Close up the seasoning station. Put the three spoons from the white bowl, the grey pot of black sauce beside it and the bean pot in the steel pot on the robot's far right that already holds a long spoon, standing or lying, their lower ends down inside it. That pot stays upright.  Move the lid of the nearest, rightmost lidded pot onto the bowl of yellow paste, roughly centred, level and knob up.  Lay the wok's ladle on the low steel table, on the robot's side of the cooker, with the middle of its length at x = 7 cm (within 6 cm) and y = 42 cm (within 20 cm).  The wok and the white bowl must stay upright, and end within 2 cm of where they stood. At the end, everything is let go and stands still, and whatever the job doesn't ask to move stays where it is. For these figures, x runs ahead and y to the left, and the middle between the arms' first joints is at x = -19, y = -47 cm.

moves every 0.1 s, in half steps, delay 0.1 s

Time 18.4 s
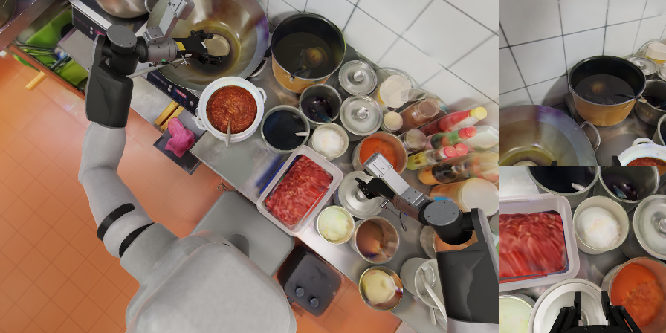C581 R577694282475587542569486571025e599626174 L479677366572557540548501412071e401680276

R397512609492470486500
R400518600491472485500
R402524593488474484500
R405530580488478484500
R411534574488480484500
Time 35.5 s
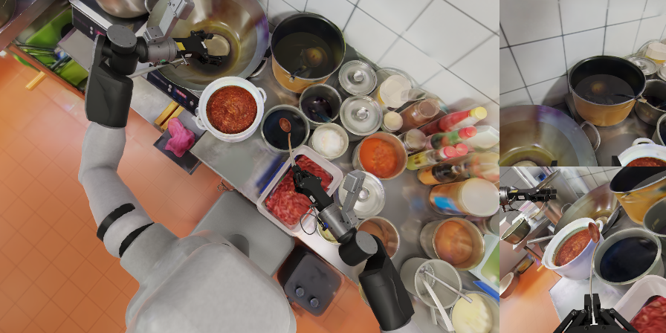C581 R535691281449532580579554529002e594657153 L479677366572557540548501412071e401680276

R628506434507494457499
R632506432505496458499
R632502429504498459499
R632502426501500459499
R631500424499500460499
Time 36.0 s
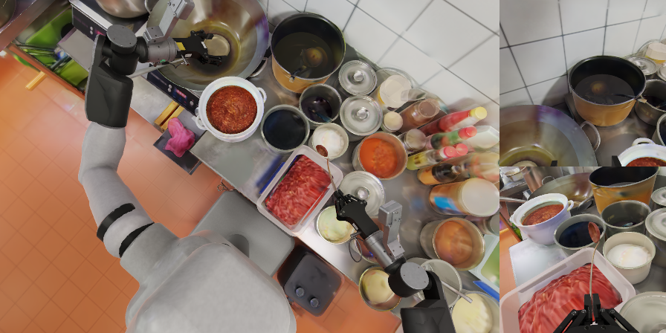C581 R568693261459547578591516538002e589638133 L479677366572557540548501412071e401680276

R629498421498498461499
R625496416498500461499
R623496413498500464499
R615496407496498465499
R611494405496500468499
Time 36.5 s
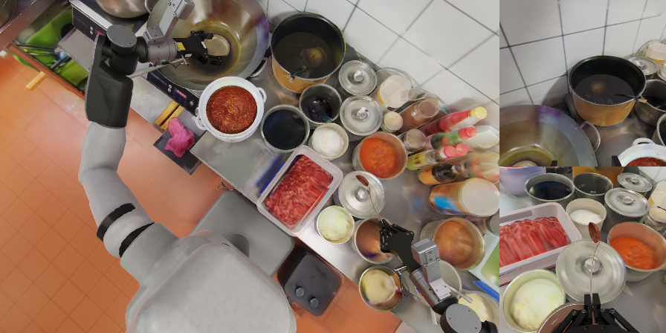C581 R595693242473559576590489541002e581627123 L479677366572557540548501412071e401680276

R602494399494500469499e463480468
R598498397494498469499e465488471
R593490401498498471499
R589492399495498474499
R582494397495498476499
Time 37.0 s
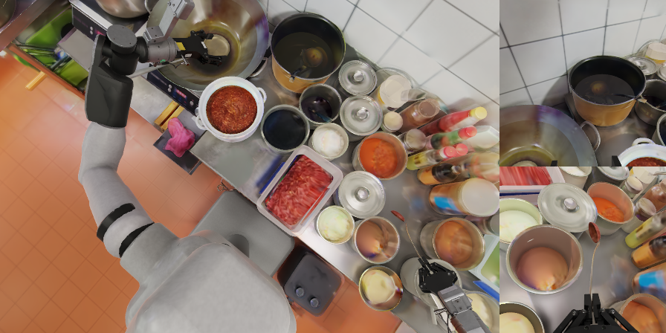C581 R621691215488568572581465547002e573621116 L479677366572557540548501412071e401680276

R580492398495500476499
R575494397495500476499
R570494398494498479499
R567494400493498480499
R564494403495498481499e494514492
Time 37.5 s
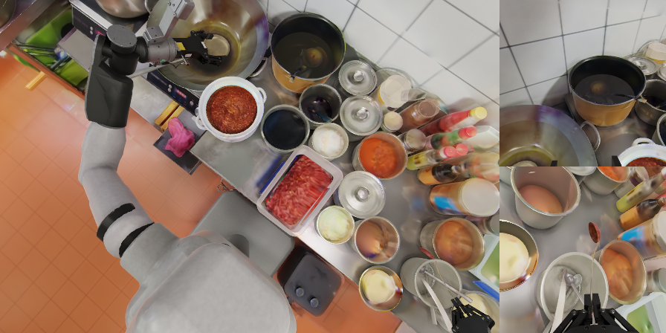C581 R637690192499572569572453551002e569619114 L479677366572557540548501412071e401680276

R549494422496500485499e495516494
R537494446499502488499
R519496475
R507498490
hold
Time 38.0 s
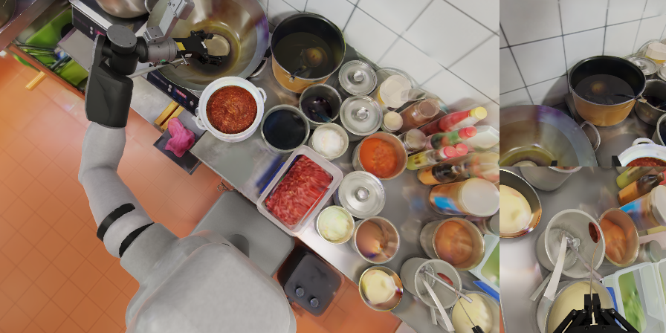C581 R646689178506574567567447553002e569621114 L479677366572557540548501412071e401680276

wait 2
R502504506493498498499
R505510509485498497499
R505520524475496494499
R505530529465494491499
R499534538467492493499
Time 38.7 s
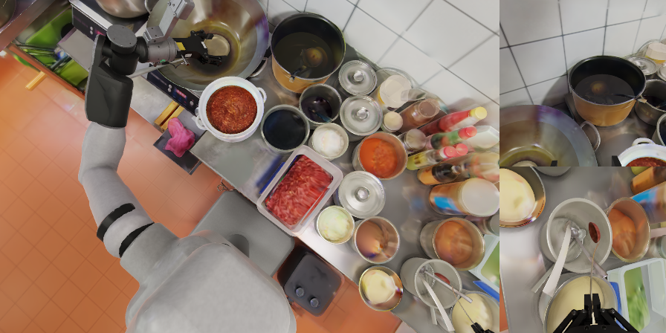C581 R648693179508583555564453561002e570621115 L479677366572557540548501412071e401680276

R496536541470494493499
R496528531479496496499
R494518525490496497499
R499508508496498498515
R496502505497498500515
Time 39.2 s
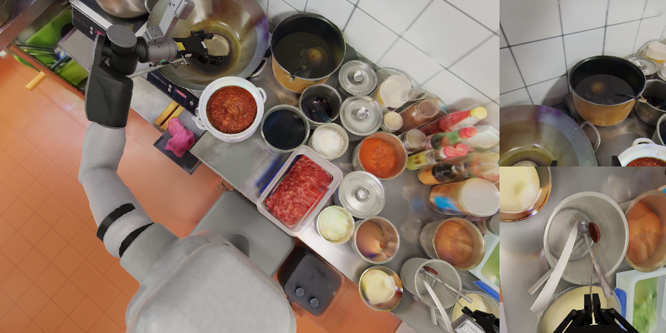C581 R648699185511592538560464571003e575623118 L479677366572557540548501412071e401680276

R498500501500498500512
hold
hold
hold
hold
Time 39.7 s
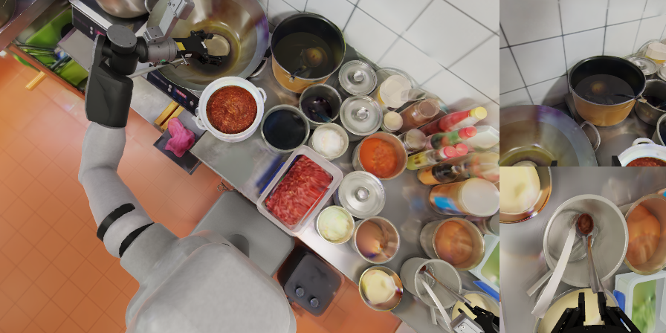C581 R648699186511592538559464572016e575623118 L479677366572557540548501412071e401680276

R500484497502504503500
R500466497504506505500
R501440517512512506507
R498426540520518510507
R492452569520518510516
R488480593518516507512
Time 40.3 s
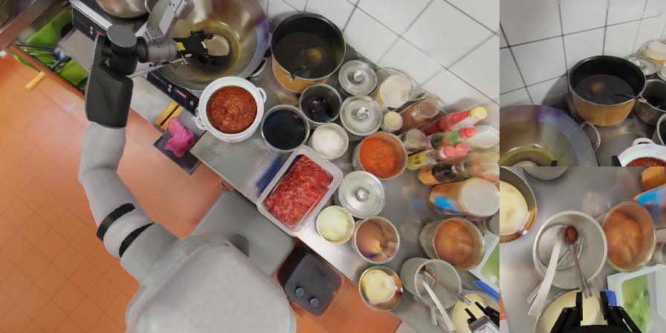C581 R647689191508589545570462561024e575624118 L479677366572557540548501412071e401680276

R460498609511510511513
R442502608507506515507
R425502606503500518507
R418500601502498519500
R410498600500498520500
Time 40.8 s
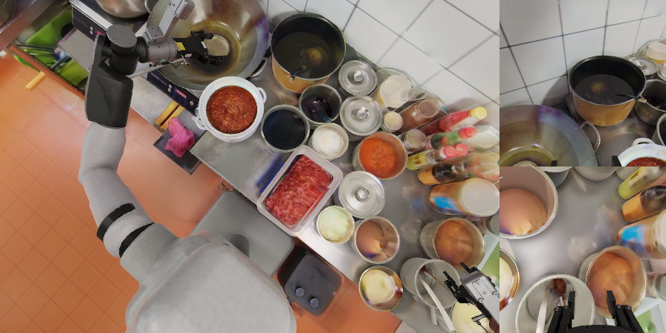C581 R635689215502586550580469551040e581628122 L479677366572557540548501412071e401680276

R406498598499496521500
R402502596497494520500
R404506594496496518500
R405514593492496516500
R408520594490496513500
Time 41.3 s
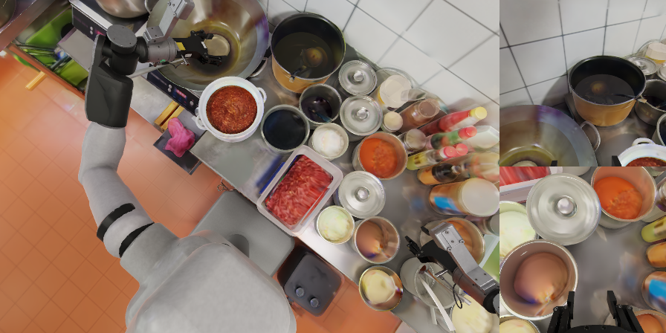C581 R610692240485588545585488552041e590637136 L479677366572557540548501412071e401680276

R413526590489498509500
R415532586486498505500
R424538579484498502500
R430538576484498499500
R448530557487500500500
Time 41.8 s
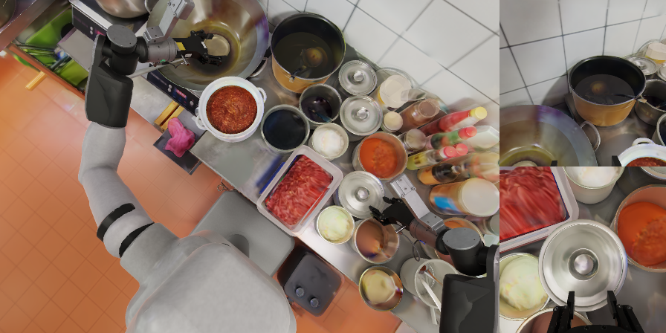C581 R593700258482592534586498551041e598645155 L479677366572557540548501412071e401680276

R462522542492500499500e511492560
R486510521e506484528
R499500506
R502496503
hold
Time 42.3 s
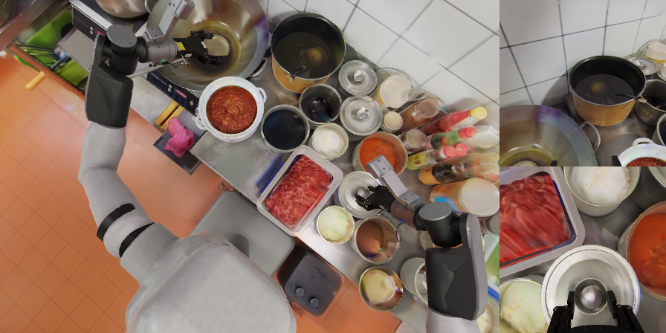C581 R587705265482594529586501551041e600645166 L479677366572557540548501412071e401680276

hold
R501502502
R500508503502498499500
R500510503
R498512501
R500512500
R499514498e502490499
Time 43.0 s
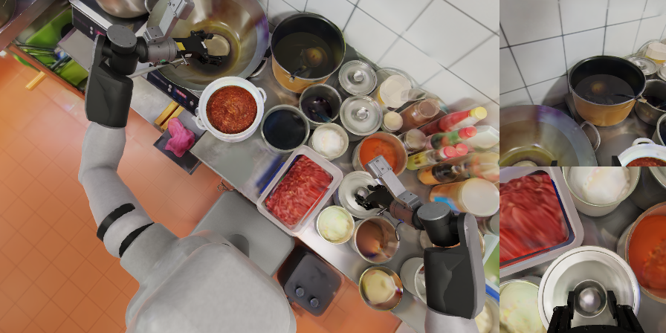C581 R587706265483594530586500552041e600646166 L479677366572557540548501412071e401680276

R499514498e502488499
R500500500
R500500500
hold
hold
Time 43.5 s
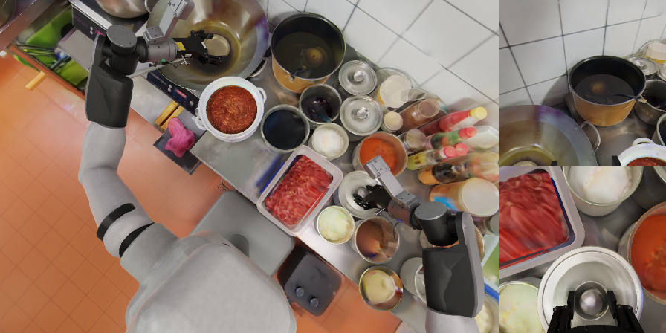C581 R586707265483594530586500552041e600645166 L479677366572557540548501412071e401680276

R500500500501500502460
R500500500501500502460
R500500500500500500471
R500500500500500500472
R500500500500500500472
hold
R500486497
R500470497
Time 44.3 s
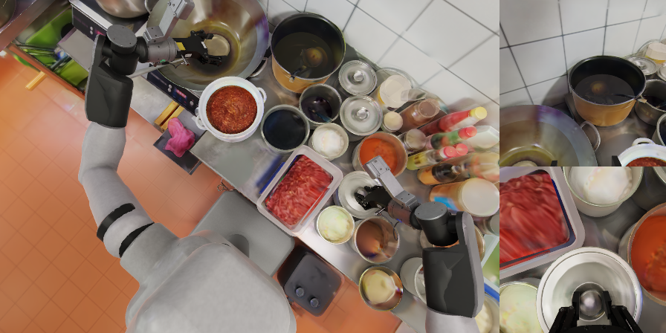C581 R586707265482594530586500552029e600644165 L479677366572557540548501412071e401680276

R506450478503504500490
R509440460506506501490
R519454433507512502490
R523474415507514502490
R527492394506516501490
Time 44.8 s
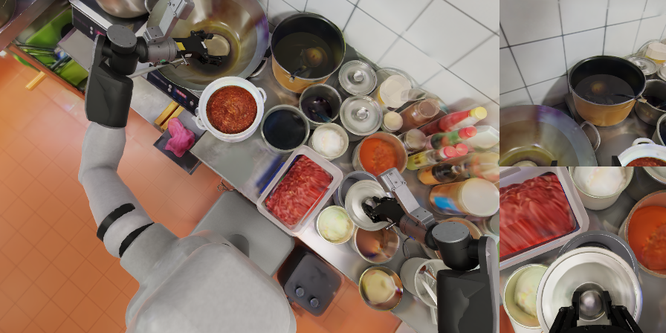C581 R589697253482592534589501546029e596639150 L479677366572557540548501412071e401680276

R527496384504516499490
R528500375502516499490
R528500372500516500490
R528502370500516500490
R528504370497516500490
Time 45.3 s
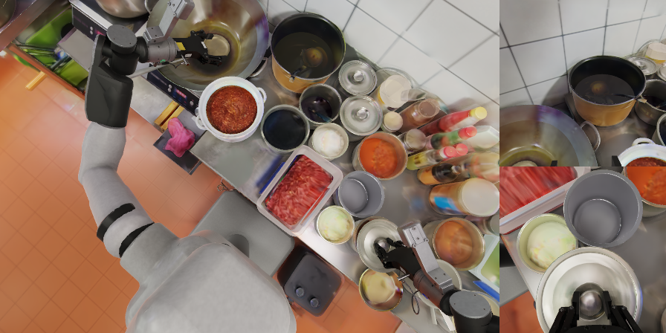C581 R595696223486591539594500534029e580630122 L479677366572557540548501412071e401680276

R527510368497516500490e399472424
R527512371497516500490e400480436
R521536406494514499490
R516562435489510496490
R501564469492504499490
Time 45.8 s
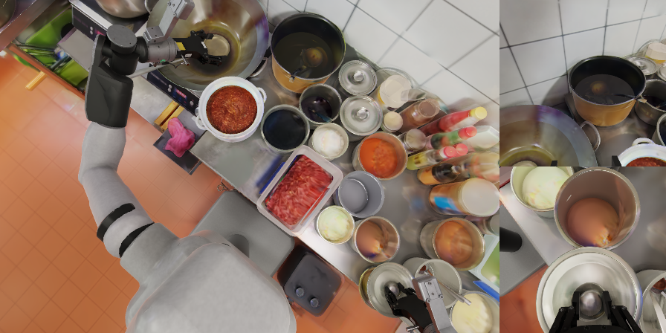C581 R601702198492593537597499524029e562624109 L479677366572557540548501412071e401680276

R497552490494500502490
R497528500
R497510500
hold
hold
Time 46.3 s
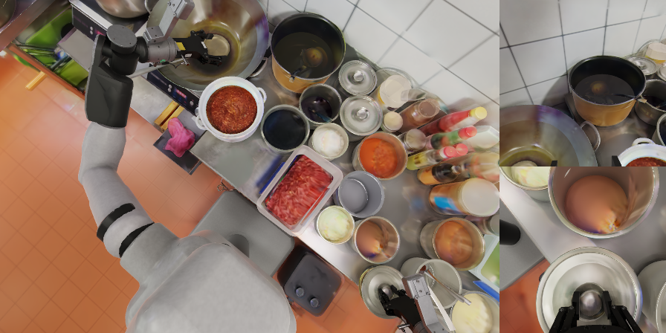C581 R601710195491594533597501523029e563623110 L479677366572557540548501412071e401680276

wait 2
R501510502
R504518502500500497490
R503528500
R503536500
R500528500
R498518501
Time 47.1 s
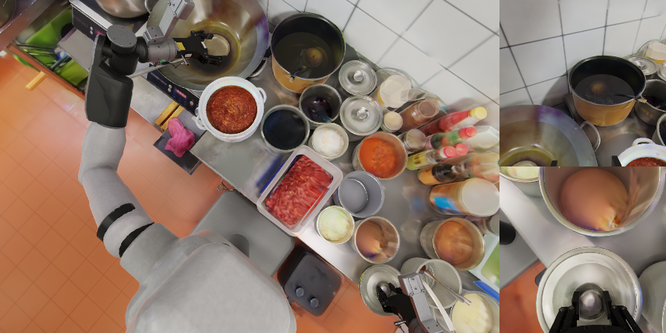C581 R602716195493594534597499523029e565624111 L479677366572557540548501412071e401680276

R500508500500500500515
R500502500500500500515
R500500500500500500513
hold
hold
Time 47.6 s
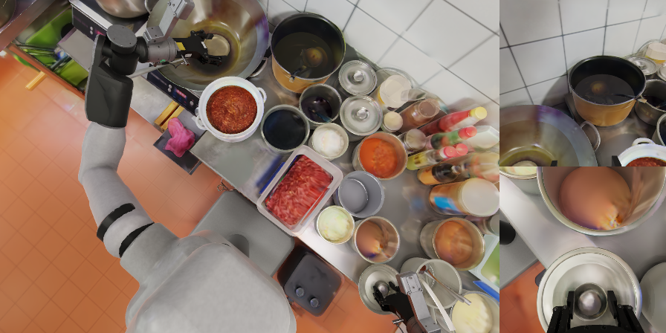C581 R602718195493594533597499523042e566624111 L479677366572557540548501412071e400680276

hold
R500484500 L472506499500496503500
R502468499500502503500 L445514497500494507500
R508442494499500508500 L405524495500490513488
R513424490500498513500 L378534493499486518488
R523432487499498511500 L365538492499484518487e440468438
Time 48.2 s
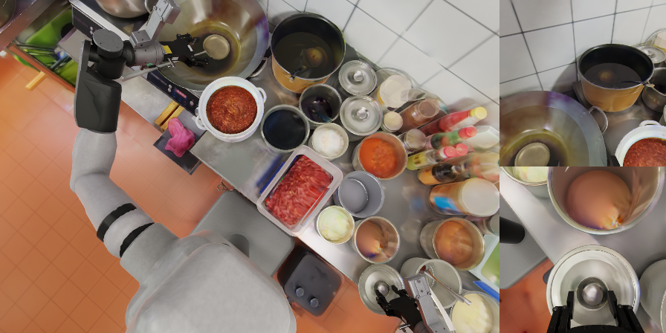C581 R602708193486594532597507524042e565624111 L462682365564563544553505416061e394678268

R523450487499498511500 L369540490499486518493e444466437
R514476495499498506500 L366546490499486521492
R506494501 L370546489496486518495
R500498503 L375546488495486516494
Re502486503 L377546488498488517500e469468450
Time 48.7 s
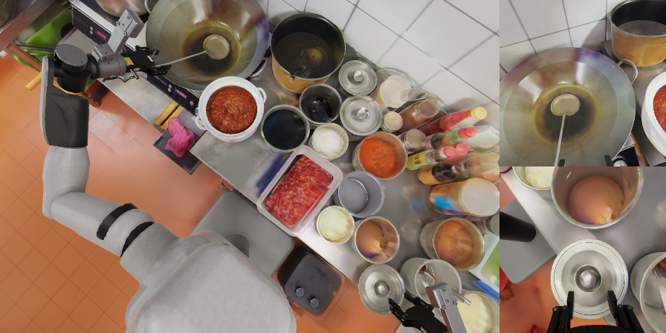C581 R605702191481593531596511525042e566623111 L430692363548572550561513422049e384672255

Re502482503 L382546487498490517500e470464455
L381548486496488518500
L409538490497490512500
L435528492496494508500
L466514496e490482490
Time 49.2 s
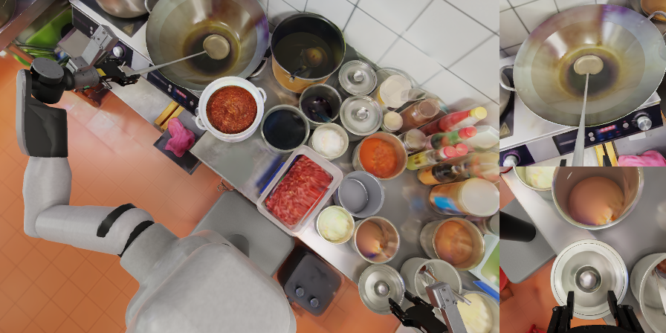C581 R605702191481593531596511525042e566622112 L407701361536577552565520426048e380667247

L486504498e492486493
L496500501
hold
hold
hold
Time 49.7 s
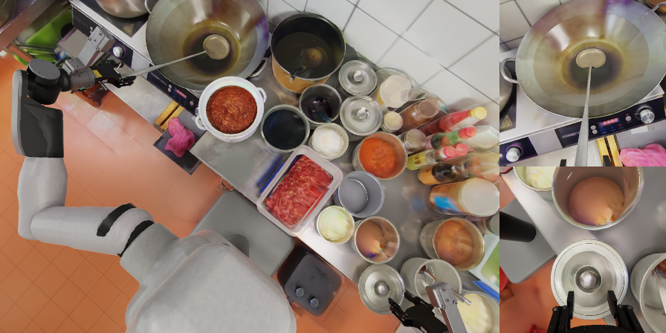C581 R605702191481593531596511525042e566621112 L404702360535578552565520427048e379665247

L498508504494500495500
L497516510487502490500
L500534520481506485500
L502546529475508481500e493454573
L509550528484504489500e496462556
L513554523493500500500
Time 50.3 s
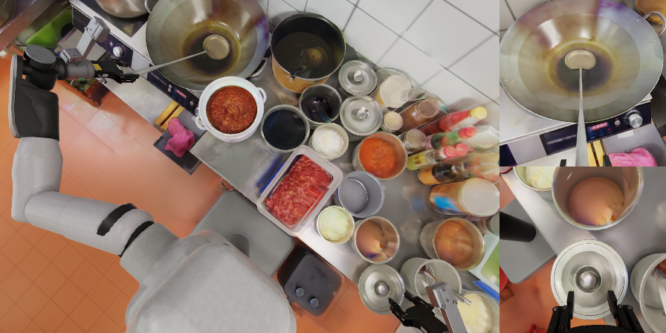C581 R605702191481593531596511525042e566621112 L405708365546579540563502423048e378660256

L519540511
L513522507
L508508504500500500460
L504502502500500500460
L503500500500500500466e496486501
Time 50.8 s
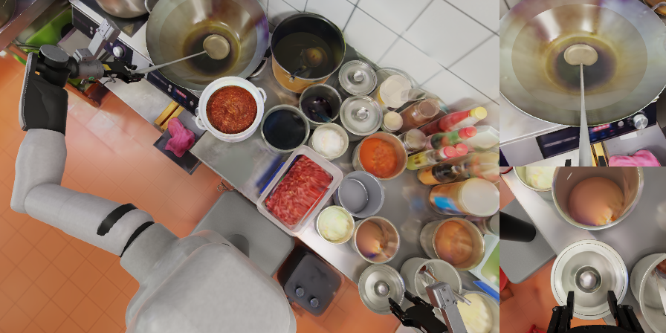C581 R605702191481593531596511525042e566621112 L407715367546581538563501423026e379659260

L503500500500500500484e496486501
L502500499498502501484
L502500499500500500484
hold
hold
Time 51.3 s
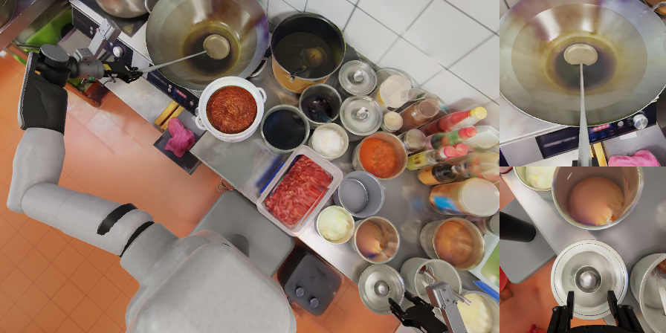C581 R605702191481593531596511525042e566621112 L408715367545581538563501423017e378658261

hold
hold
L499490498503500498490
L498482497504500495490
L494462492510496487490
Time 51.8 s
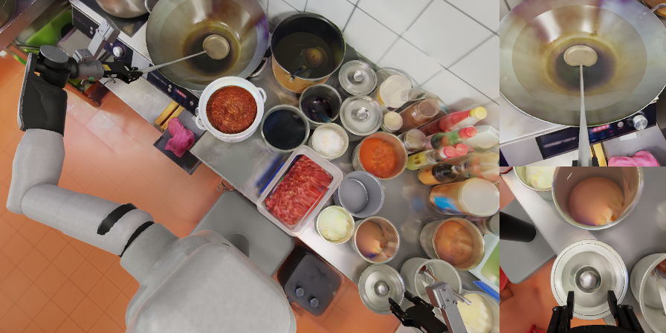C581 R605702191481593531596511525042e566621112 L407714367547580539564500423017e378659257

L491444489517492482490
L483432475521484479490
L479424466525480476487
L469434453521472479493e513538396
L463444445518464481500e525540392
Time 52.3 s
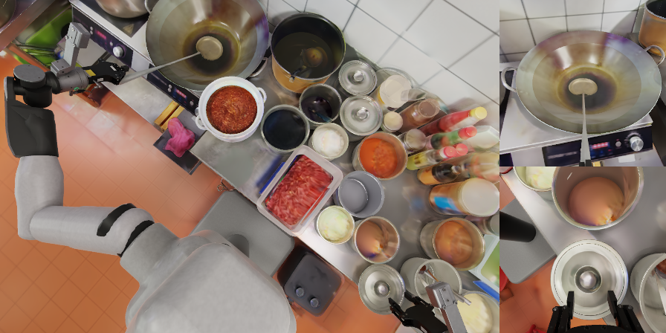C581 R605702191481593531596511525042e566621112 L404699362553563557573501431000e379665245

L500500500500500500500
L500500500500500500500
L496490495502494499500
L489498486502492496500
hold
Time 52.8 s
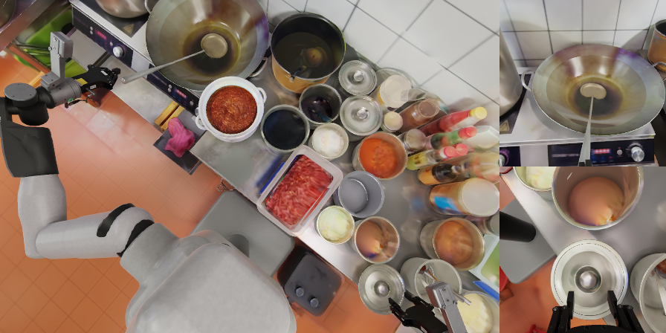C581 R605702191481593531596511525042e566621112 L401695358550558564579500439000e381668235

hold
hold
hold
L504506505498504507540
L507512510493508513540
L512524516487514523537
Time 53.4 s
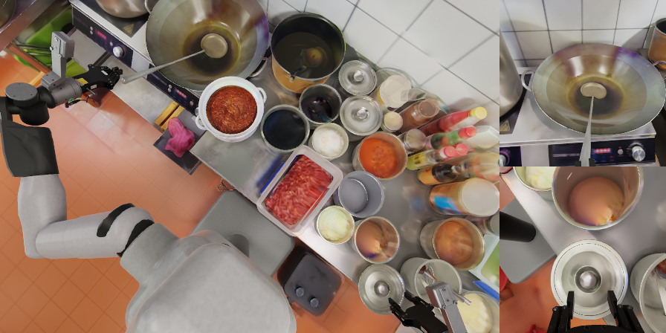C581 R605702191481593531596511525042e566621112 L402695358549560563578502438019e380667237

L515532519485518529517
L517534519484520532506
L516534518483520531500
L513528513485516524500
L509522511489512519500
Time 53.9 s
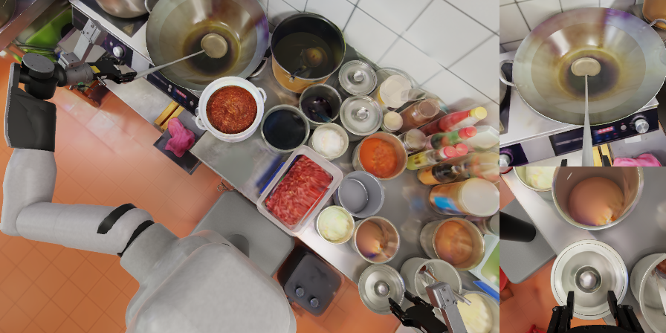C581 R605702191481593531596511525042e566621112 L406702363541578548566511426045e376657249

L502514506495504509500
L498506501
L496504498
L499504498
L499502498
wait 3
L500516500492498499500
L503530500485494497500
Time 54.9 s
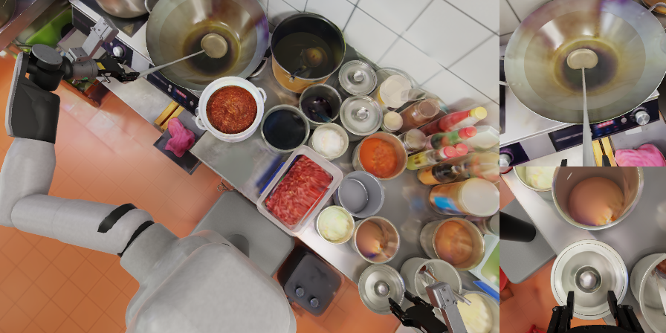C581 R605702191481593531596511525042e566621112 L407704364538582543563512423045e376654254

L510546510481492495500
L514556515481492495500
L516550518490494497485
L516542518497498500485
L514528512500500500489
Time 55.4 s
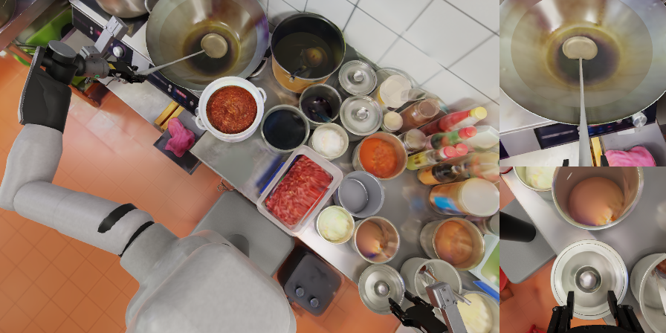C581 R605702191481593531596511525042e566621112 L410717367539585535568500426033e377653262

L507516510
L504506505
hold
hold
hold
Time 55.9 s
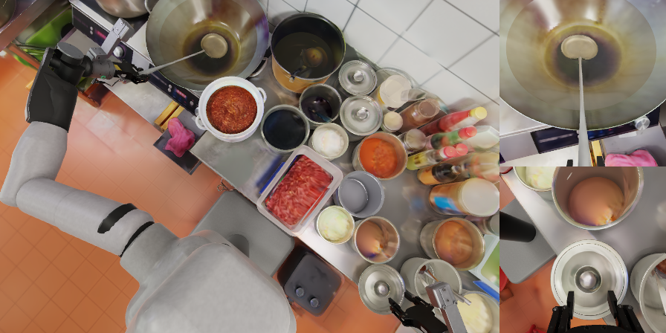C581 R605702191481593531596511525042e566621112 L411719368538585535568500426030e378654263

L500500503500500500470
L498500501500500500470
L500498500500500500482
L500498500500500500484
L500500500500500500484
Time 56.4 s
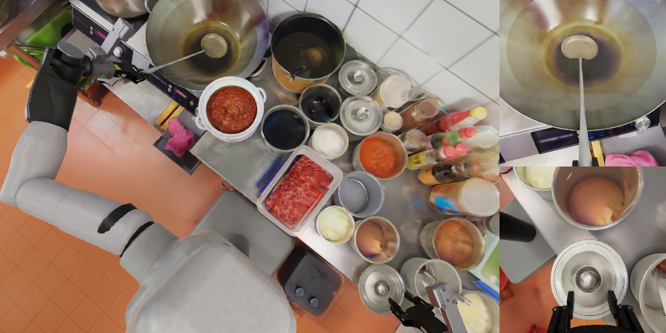C581 R605702191481593531596511525042e566621112 L411719368538585535568500426016e378654263

L500500500500500500484
L500496500
L500492500
L499484498
L502476499
L502472499
L500472500
L500476500
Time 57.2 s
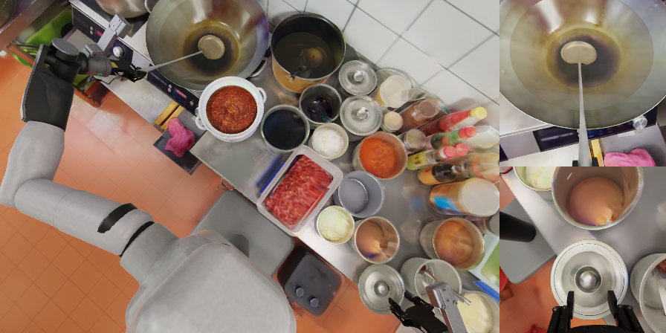C581 R605702191481593531596511525042e566621112 L410715367538586535568500426016e377653263

L500480500
L503486500
L504492502
L506496501
L504496502
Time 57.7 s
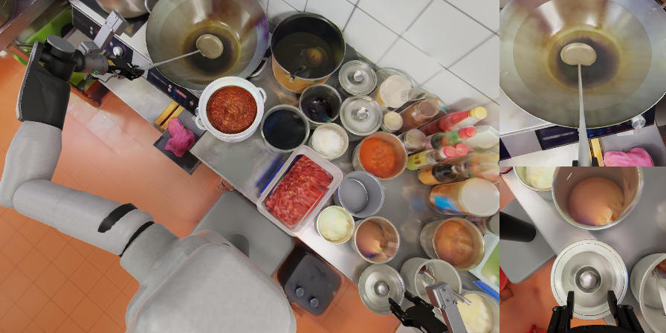C581 R605702191481593531596511525042e566621112 L410712367538586535568500427016e377652263

L504496502
L504496502
L503496500
L503496500
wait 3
L500496500
L499490498
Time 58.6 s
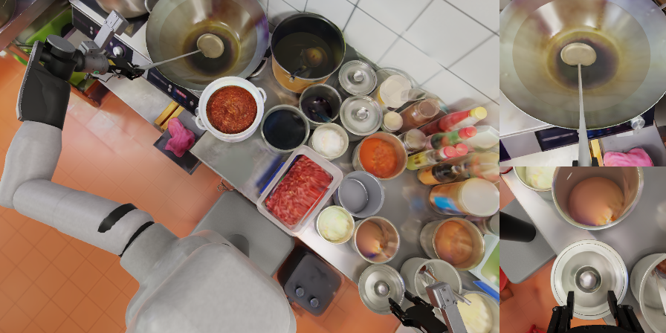C581 R605702191481593531596511525042e566621112 L411711367538585535568500426016e377652262

L494476495
L491466492502498499490
L487454490503496498490
L486446485503494498490
L482438483504494499490
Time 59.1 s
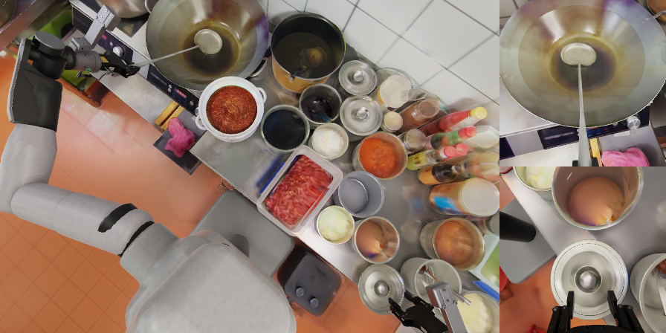C581 R605702191481593531596511525042e566621112 L409703365539585537569500427016e376652260

L478438481504494499490
L471440479505490496490
L469442476505488496490e488482461
L462448471505486496490e486480453
L454454467506484498490
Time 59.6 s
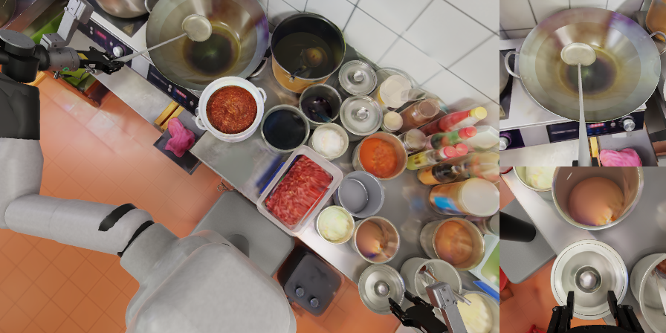C581 R605702191481593531596511525042e566621112 L403686359538581544574501433016e374651250

L446462463508480497490
L444466460509480495490
L437480458509476495490e502508428
L432488454511472494490e509512423
L425506455508470494490
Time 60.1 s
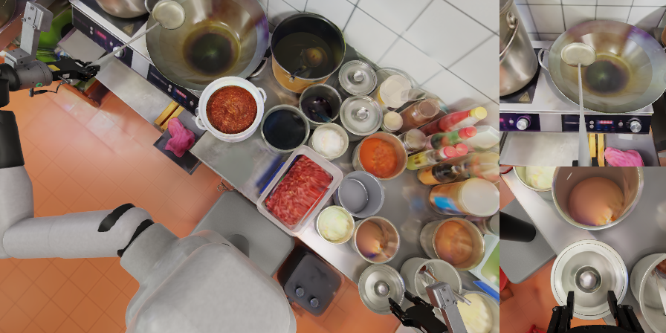C581 R605702191481593531596511525042e566621112 L388679350532576557586502449016e375653235

L424514457508468494490
L427526468508466494490
L432534474508464494490
L437548483506464495490
L441556490505466494490
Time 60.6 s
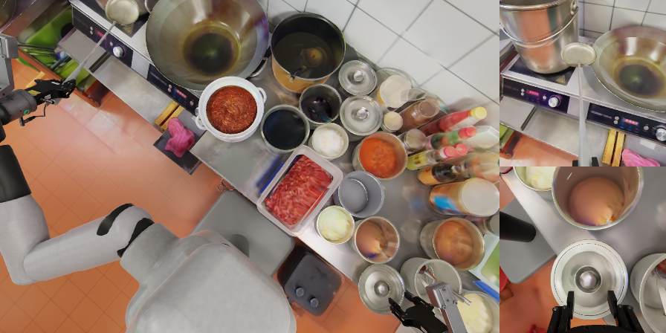C581 R605702191481593531596511525042e566621112 L369685342515570570598502478016e381664223

L446564496505466494490e534552489
L446572501504464495490e536552495
L449580506502466496490
L455582510502466493490
L462584516502466493490
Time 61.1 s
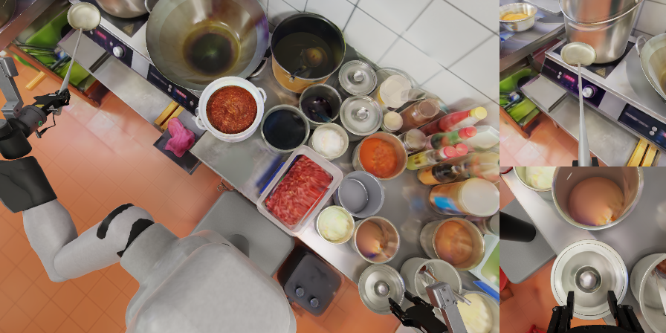C581 R605702191481593531596511525042e566621112 L355703343494567574600499509016e391679224

L469586522501466494490
L485586529500466493490
L496584534500466493490
L515580542498468491490e560550565
L527578548497468490490e565544571
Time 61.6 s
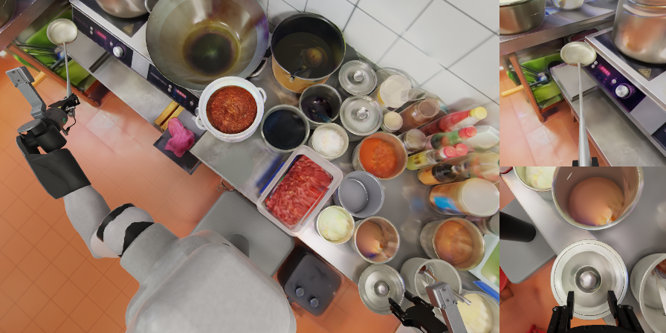C581 R605702191481593531596511525042e566621112 L348722348475568569592496538016e404693234

L541570554497472490490
L553566555496472488490
L560556555495476491490
L564548554495480491490
L557534544497486492490
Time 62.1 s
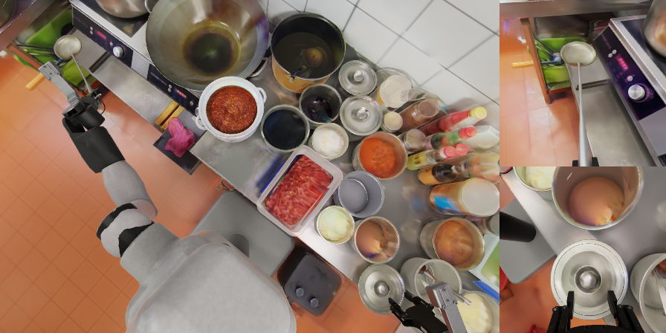C581 R605702191481593531596511525042e566621112 L357738359463574557579492561016e421701252

L548524536497490492490
L531514524499494496490
L521508517499496498490
L508504507e497498502
L504500505e490498497
